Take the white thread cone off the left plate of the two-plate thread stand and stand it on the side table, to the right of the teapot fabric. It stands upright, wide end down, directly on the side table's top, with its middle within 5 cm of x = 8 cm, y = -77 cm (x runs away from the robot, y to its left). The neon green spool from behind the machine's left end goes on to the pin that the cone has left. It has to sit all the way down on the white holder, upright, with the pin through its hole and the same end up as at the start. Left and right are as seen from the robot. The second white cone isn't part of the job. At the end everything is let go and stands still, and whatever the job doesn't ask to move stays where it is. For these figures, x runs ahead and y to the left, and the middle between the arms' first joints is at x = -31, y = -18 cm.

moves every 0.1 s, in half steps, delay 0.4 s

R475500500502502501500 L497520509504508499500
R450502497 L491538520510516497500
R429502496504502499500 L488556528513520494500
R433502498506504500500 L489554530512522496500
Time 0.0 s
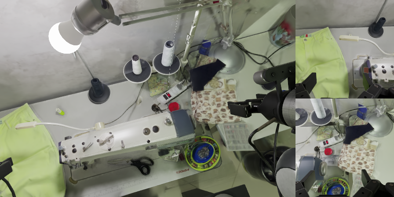C567 R573633300487588546596501527088e598586152 L402634255489589545597500524087e456586116

R433502498506504502500 L489550530511522498500
R431504497506502502500 L489552530512522496500
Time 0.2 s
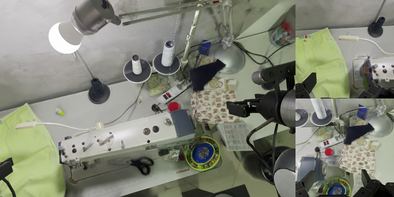C567 R570633300487588546597501526088e598586152 L401636256491588546598500520087e455585116

R431502497504502501500 L488554530512522496500
R432504500504504501500 L489552530514522496500
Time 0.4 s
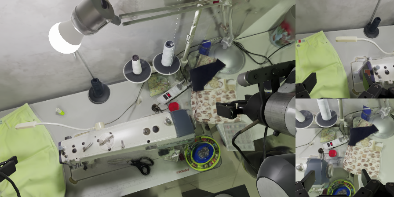C567 R562633300487587548597500525088e599586152 L400642259496586551599497513087e450584116

R432502500504504499500 L489552530514522496500
R430502499506504500500 L490552528513522494500
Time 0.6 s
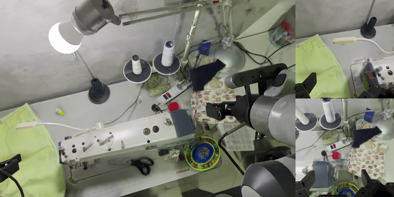C567 R557633300488586550597500524088e598586152 L399646261500585553600496507087e447582117

R429502496 L488552530513522494500
R431502497504502501500 L487550531512522496500
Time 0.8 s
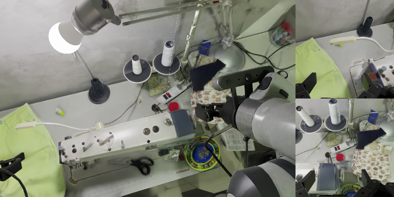C567 R549633299487585551597500523088e598585153 L397653264507582557600495496087e438579120

R430502499504502501500 L487552531512522496500
R430502499506504502500 L485552531512522496500
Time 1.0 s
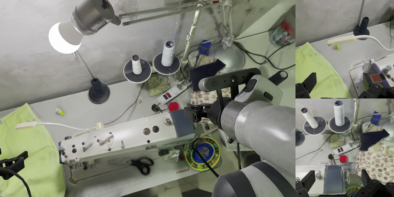C567 R542634299488584553598500522088e597584155 L397659267512579560599494488087e431577122

R432506502506504502500 L485552531514524496500
R432506506506504500500 L487552531514524496500
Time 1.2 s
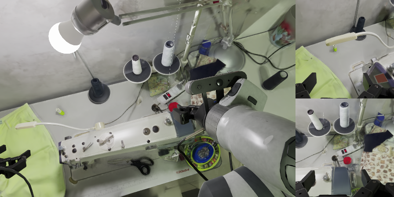C567 R534634299489583555598499521088e596582156 L395664270519576562598493479087e421575126

R435512516506504500500 L487550531515526495500
R435514522506504500500 L488548534517526493500
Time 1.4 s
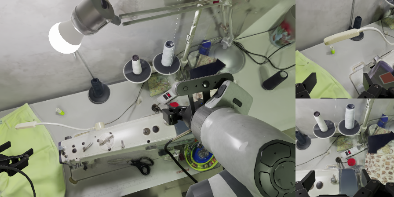C567 R527634298489582556598500520088e594580158 L394670272525573563595493471087e411576130

R443520531508504501500 L489546532517528493500
R446522538510506501500 L489546530515530495500
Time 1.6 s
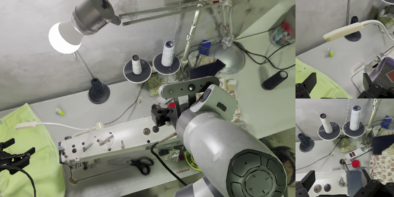C567 R520635298489581558598500519088e591578159 L393675275531570564592493462087e401578134

R456528546512506502494 L489540530515530495500
R461530550515504501494 L489538532515530495500
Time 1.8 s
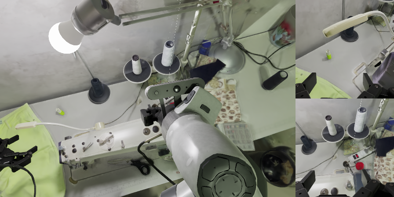C567 R513636299490579560598499518088e587576162 L392680278539566565588494453087e391583137

R471534553515504501492 L492540535512522496495
R475536555513504500500 L489544537507514498495
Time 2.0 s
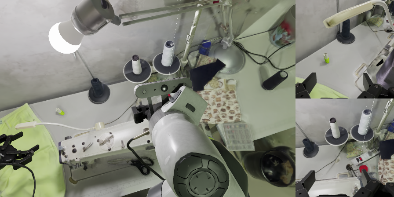C567 R508638303490577563599500516088e581573165 L391685281547561564583495444087e382590140

R480534559512504502494 L492542542504506499488
R481534561512504502500 L493542544500502500492
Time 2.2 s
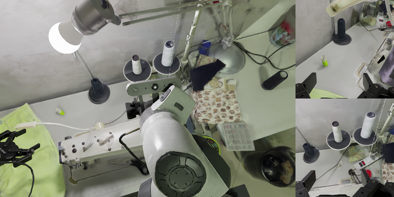C567 R503641307491574566599500515084e575571169 L391689284555557562576497435087e374596143

R484536558512502502494 L492540548500500500485
R483536555512502502500 L495538549500500500491
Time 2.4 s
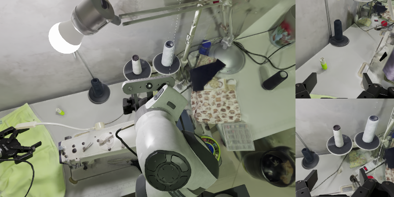C567 R501644312491571570599499513080e568570173 L390694288560554560571499430084e369603146

R488520534508502501500 L497522533500500500493
R489520530506502500500 L497518527500500500489
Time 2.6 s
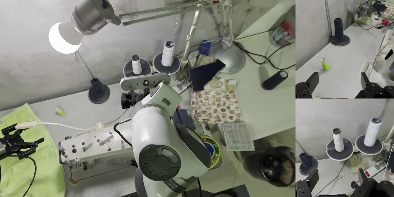C567 R499647317492569572599499512078e563570176 L389697291561553559570499428081e366605150

R488516528506502500500 L497512527500500500489
R494522536506502500500 L499516534500500500491
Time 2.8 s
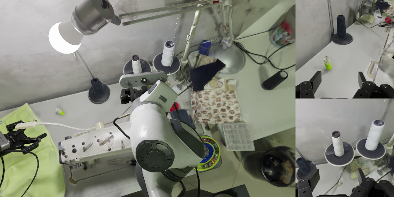C567 R498651324492565576599499511073e554570182 L389702297561553559570499428069e362609156

R495514526 L501514528
R492508518504502501494 L498508518499498502489
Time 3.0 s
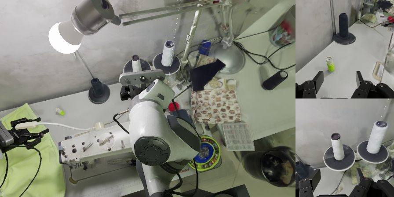C567 R497654328493563577599499510071e549571184 L389704300561553559570499428065e361611160

R493510514504502501494 L498504512500498500489
R496510518506500500495 L501506515500500500492
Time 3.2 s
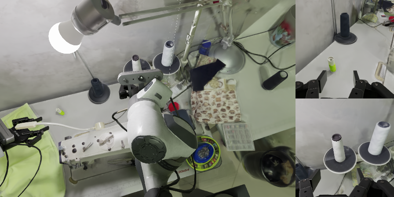C567 R496656331493561579600499509071e544573187 L389705303561553559570499428054e360613163

R497508516 L500506517
R495508513502502501500 L498506516
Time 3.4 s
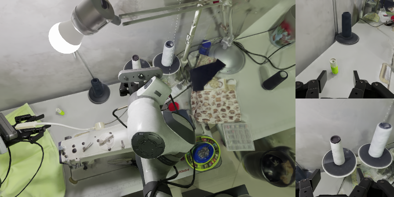C567 R495657333493560579600500509071e541574189 L389707306561553559570499428053e359614166

R495506513502502501500 L500504513
R495508513504502499500 L500506513
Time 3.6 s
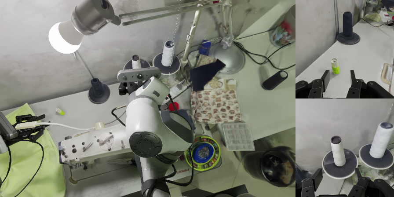C567 R495658335494559580600500508065e539575190 L389707306561553559570499429043e359614166

R497506509 L499504510
R499502504 L500502506
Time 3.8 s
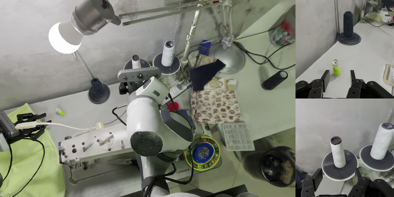C567 R495659336493558581600500509065e537576191 L389708308561553559570499428043e358615168

R497498501
hold
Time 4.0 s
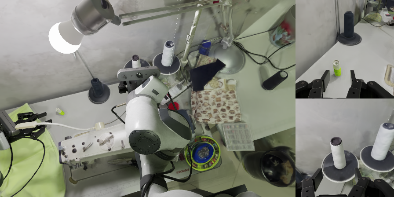C567 R494660337494558581600500508065e535577191 L389708309561553559570499428043e358615169

hold
hold
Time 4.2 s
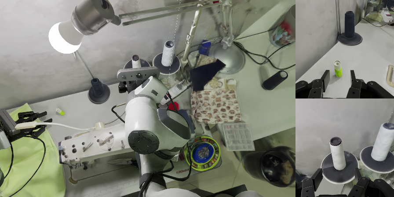C567 R494660338494557582600499507065e534579192 L389708310561553559570499428043e358616170

R497510520 L505514515
R493522538 L514530528
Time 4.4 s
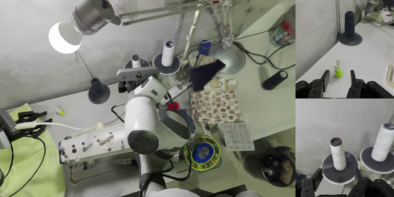C567 R494660338494557582600499507065e534579192 L389708310561553559570499428043e358616170

R490526554 L519536536
R490524552 L518530534
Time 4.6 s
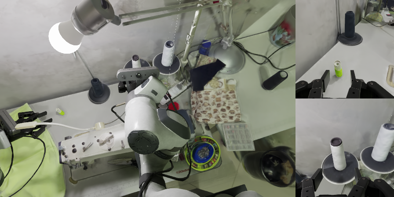C567 R494660338494557582600499507065e534579192 L389708310561553559570499428043e358616170

R491518539 L512516521
R492514529 L510512514
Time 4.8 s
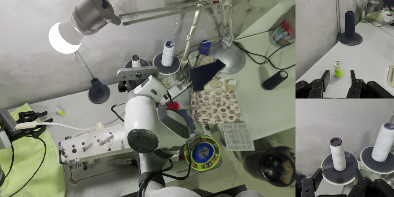C567 R494661339494557582600499507065e533579192 L389709311561553559570499428043e358616170

R493510527 L512512515
R495512528 L513512517
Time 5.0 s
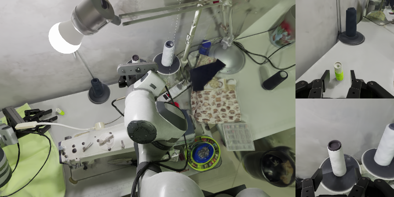C567 R493663345495557582600499507065e530580198 L392713315561553559570499428043e357620175

R496510528 L512510519
R497508527 L511508517
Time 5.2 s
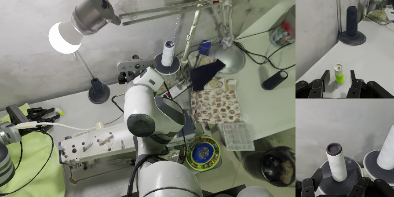C567 R493666350494557582600500507065e527581204 L394715317561553559570499428043e357622178

R497504514500498500460 L506506508500500500460
R498504506500498500460 L499504502500500500460
